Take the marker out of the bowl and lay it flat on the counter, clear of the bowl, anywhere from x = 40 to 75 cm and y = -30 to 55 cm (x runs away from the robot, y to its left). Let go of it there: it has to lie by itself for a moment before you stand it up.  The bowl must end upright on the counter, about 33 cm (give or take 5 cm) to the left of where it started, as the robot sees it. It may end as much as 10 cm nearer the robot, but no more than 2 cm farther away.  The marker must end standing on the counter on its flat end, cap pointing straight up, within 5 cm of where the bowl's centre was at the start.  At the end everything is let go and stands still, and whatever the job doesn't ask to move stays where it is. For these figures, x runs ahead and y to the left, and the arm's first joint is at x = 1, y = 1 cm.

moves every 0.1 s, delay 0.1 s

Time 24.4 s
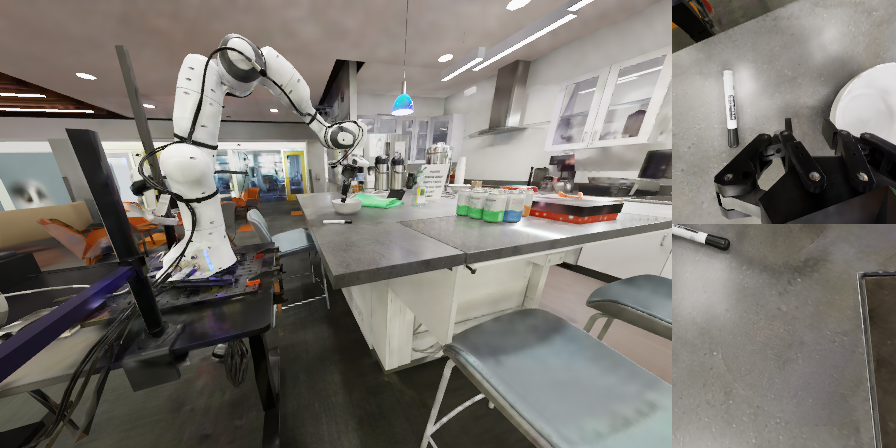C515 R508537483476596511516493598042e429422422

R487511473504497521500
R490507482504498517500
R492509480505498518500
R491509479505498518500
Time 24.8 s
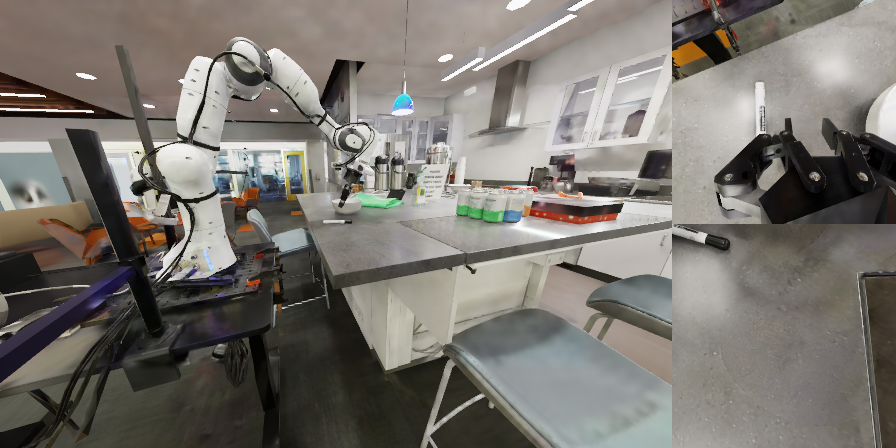C515 R504541472458591509516498599042e435425421

R493506484505498516500
R495507486505499515500
R495506489505499514500
R496505492505499512500
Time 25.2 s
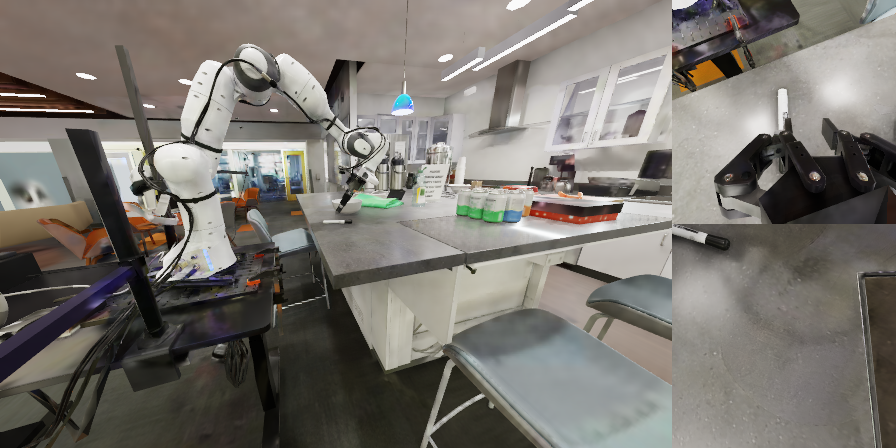C515 R501544463444583507515501599042e441430420

R497504494505499511500
R498503497506499509500
R498501499506499508500
R499500500506500507500
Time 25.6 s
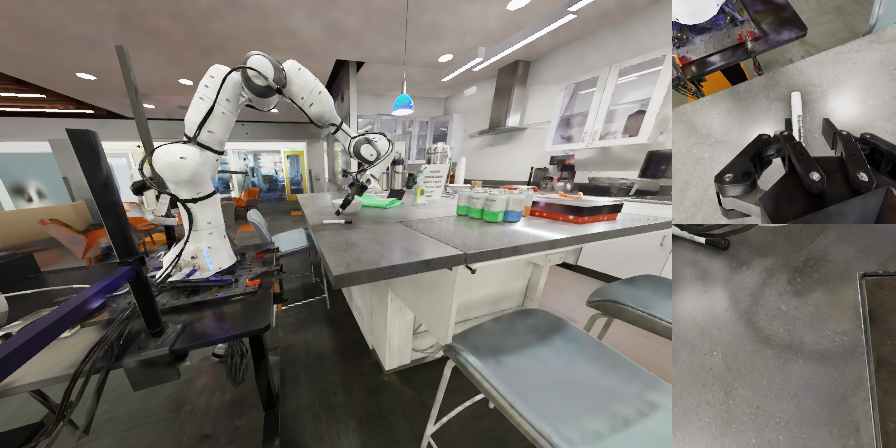C515 R500547459436577506514504599042e446434420

R499500500506500506500
R499500500506500506500
R499500500506500506500
R500499503506500504500
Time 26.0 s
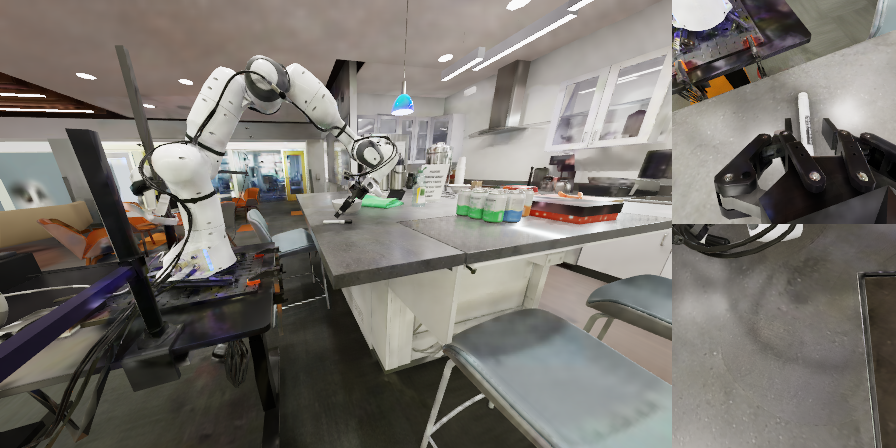C515 R499548456432573506514505599042e448437419

R501497505506500503500
R501496507506500502500
R501495507506500501500
R501495507506500501500
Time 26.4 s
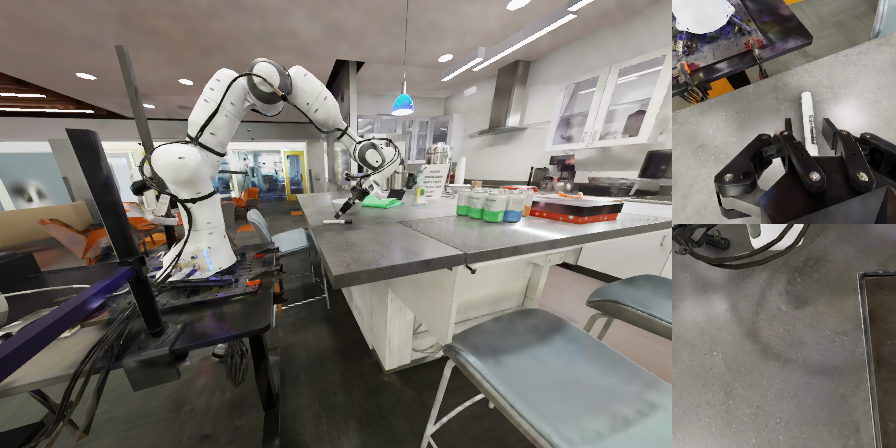C515 R499549455430572506514505599042e450438419

R500495507506500501500
R500495506505500501500
R500497504503500501500
R500498502
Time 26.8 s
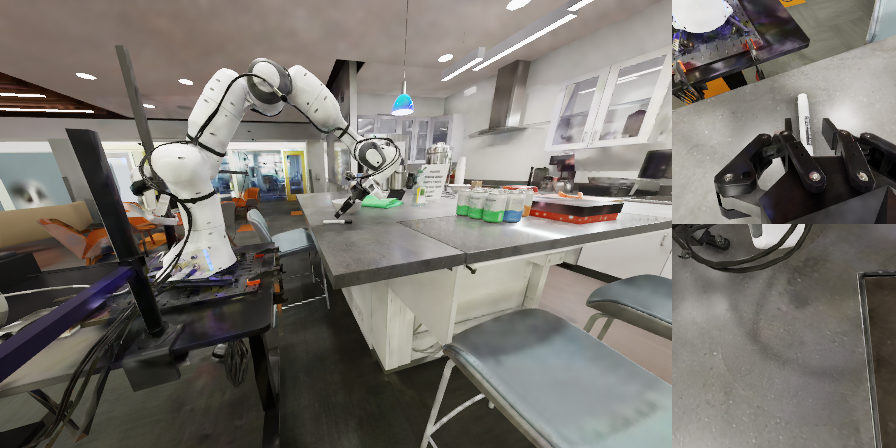C515 R499548457430571509513501599042e450438419

hold
hold
hold
hold
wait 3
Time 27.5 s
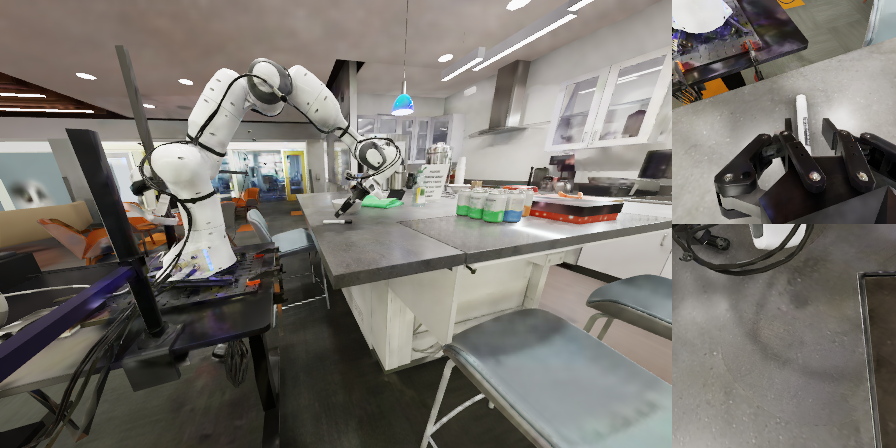C515 R499548457430570509513500599042e450438419

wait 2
R499508500
R498517500500501500500
R497522500
R498525500500502499500
R500520501
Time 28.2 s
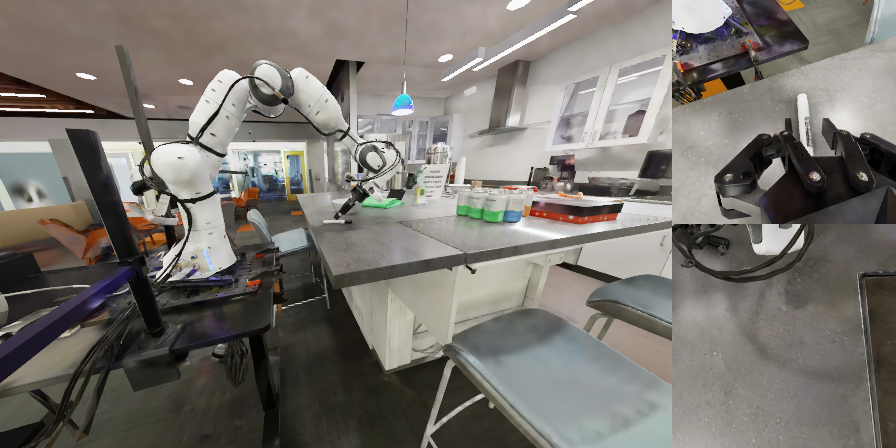C515 R498551457428569509513501599042e451440419

R500513501500502498500
R501508501500501497491
R501505502501501497491
R501504502501501497487
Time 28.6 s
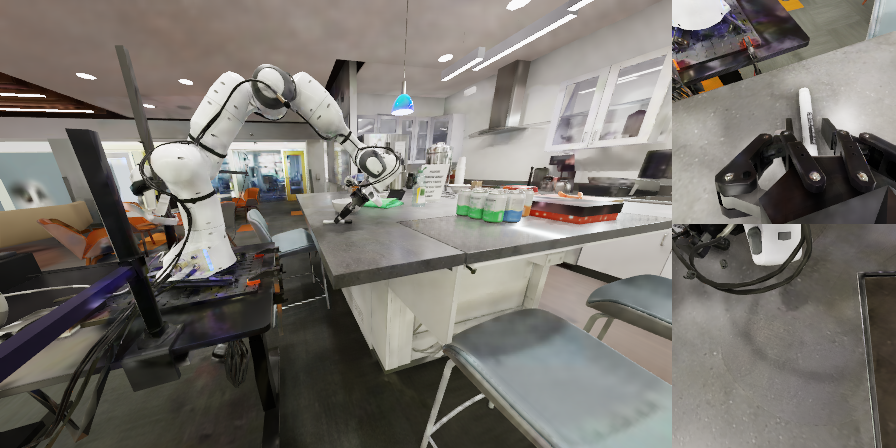C515 R498554457428569510514501599033e452441419

R501504502501501497494
R499504501500501498468
R498502500500500499473
R497500499500500499475
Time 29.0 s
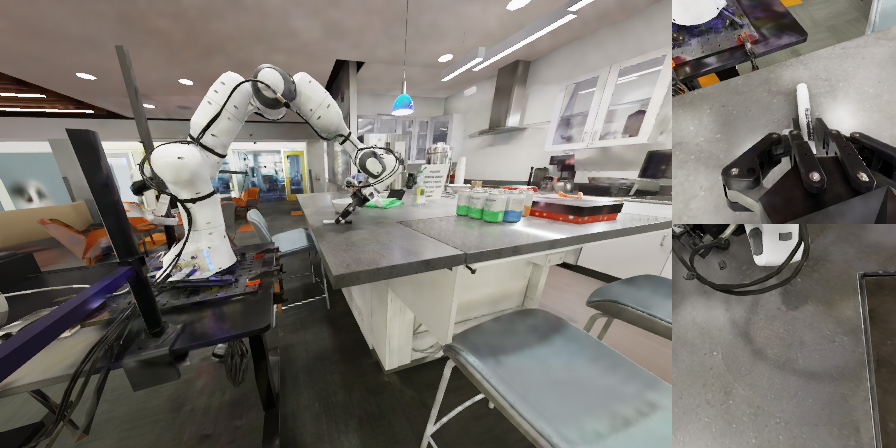C515 R499555457429570510515500599020e452441419

R498499499500500499485
R499490499499501497486
R500482499498501495486
R504472497494504489490
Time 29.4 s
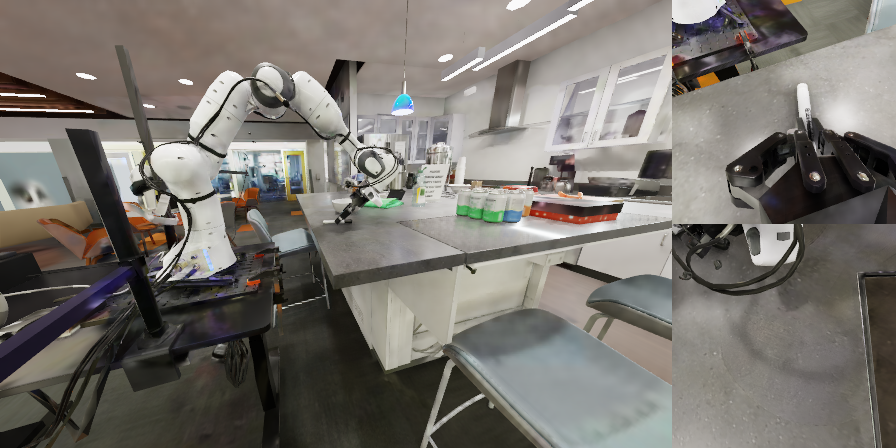C515 R499555457431571511515500599015e451440419

R507465496490506484490
R507465494487508480490
R506467491485508478490
R507472488484509477490
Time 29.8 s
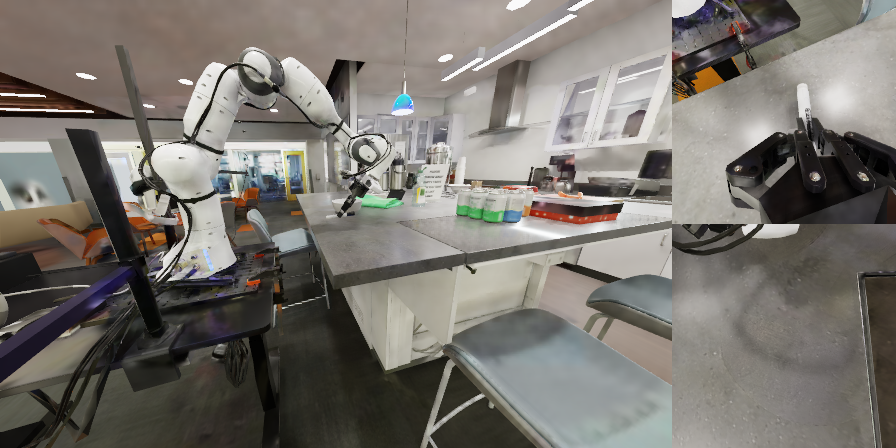C515 R503546458445583510523503597015e442430418

R509477486484509477490
R514481484484509477490
R519484483484509478490
R525487482484510478490
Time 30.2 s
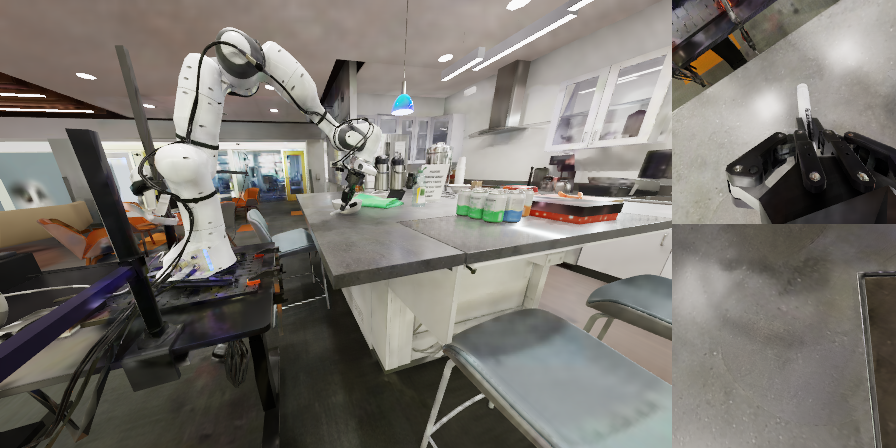C515 R507541456465593503531509595015e431422417

R531489481485510478490
R534491481485510477490
R536492481485510477490
R536493482485510477490
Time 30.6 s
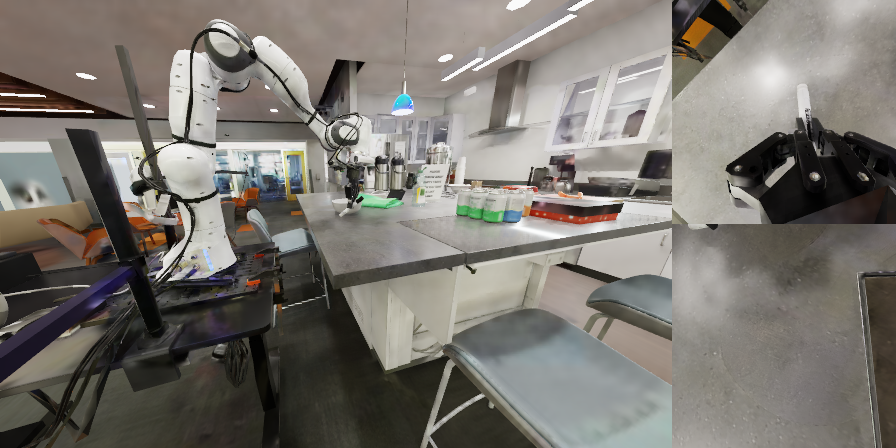C515 R516539452487599493542512590015e426419416

R535493483486510478490
R535493484486510478490
R535492484486510477490
R536492484486510477490
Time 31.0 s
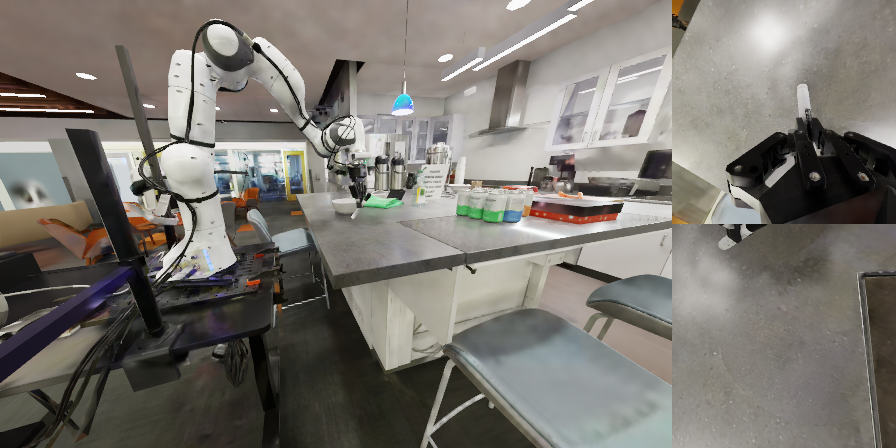C515 R526538447509598480553512584015e424418417

R536493485487510477490
R537495485487510478490
R537497486488509480490
R535499488489508483490
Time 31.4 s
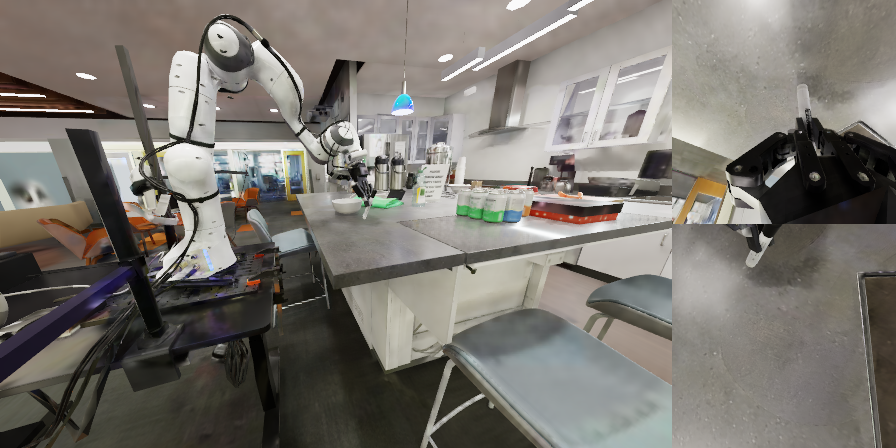C515 R534536443527590467563509577015e424419419

R532502491489508482490
R530503493489508481490
R527503496490507483490
R523504498491505486490
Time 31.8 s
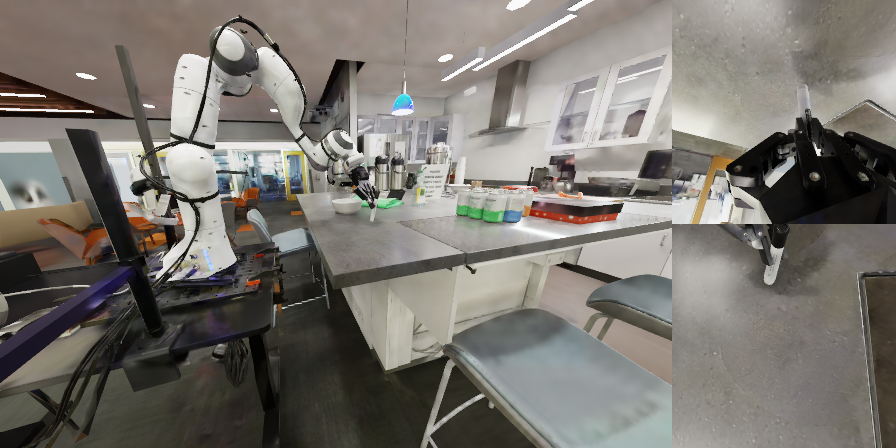C515 R539538440538582458569505572015e426420422

R521503498492504489490
R520502498493504490490
R520501497493504490490
R519501497493503490490
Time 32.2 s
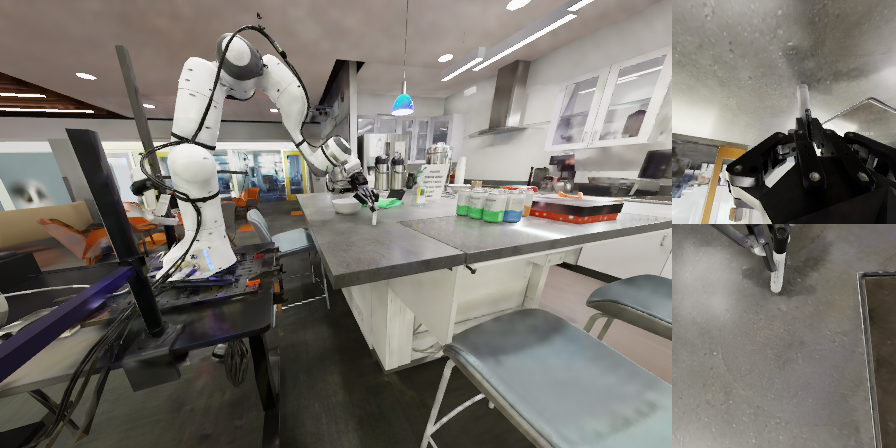C515 R540541440543577454572502570015e427422425

R518499497493503492490
R517496498494502494490
R518493498495502495490
R517493497495502495490
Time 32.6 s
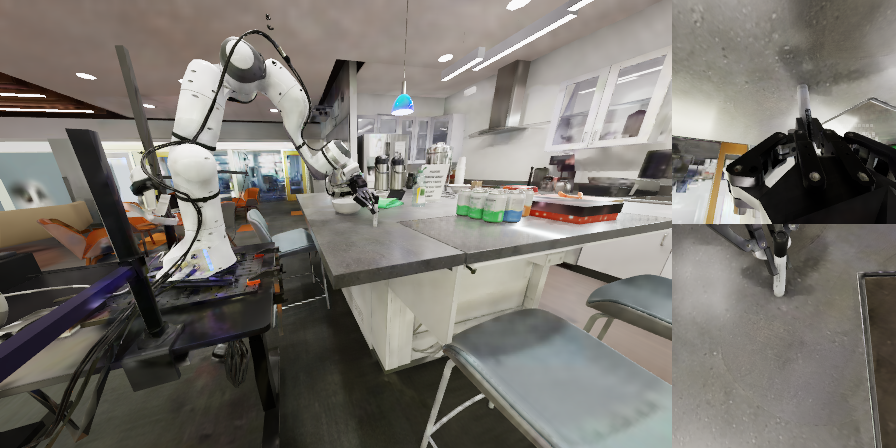C515 R540543440545575452573500569015e428423427

R517493496495501495490
R517493497495501495490
R514494498495501496490
R510495499496501498490
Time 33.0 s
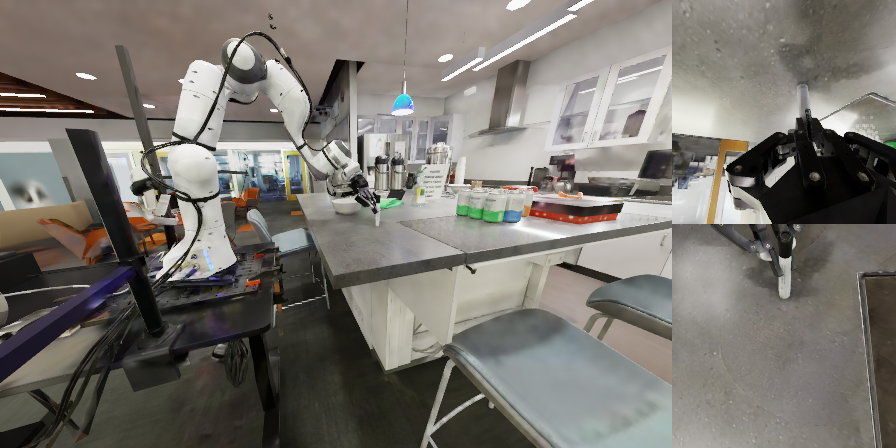C515 R543542440547572450573499568015e429424428

R505497500
R502498500
hold
R498500498
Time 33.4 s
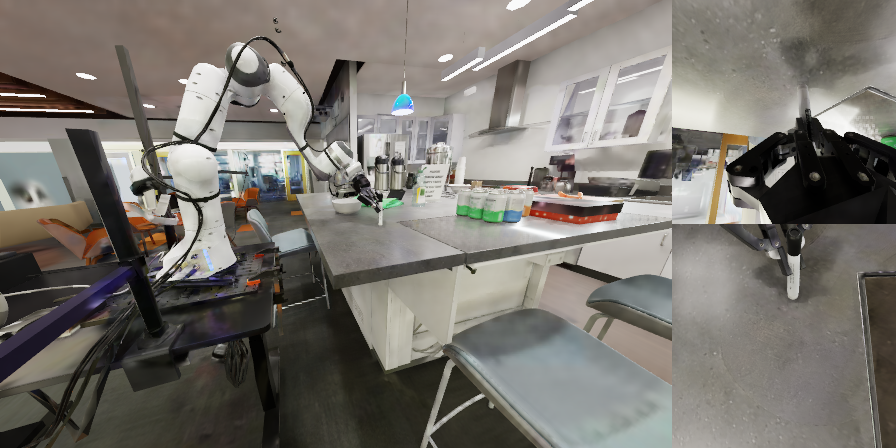C515 R545541440548570448574500568015e430425429

R498500498
R498500499
R498500499
R498500500
R498500500
R498500500
R498500500
R498503500
R498506500
R498506500
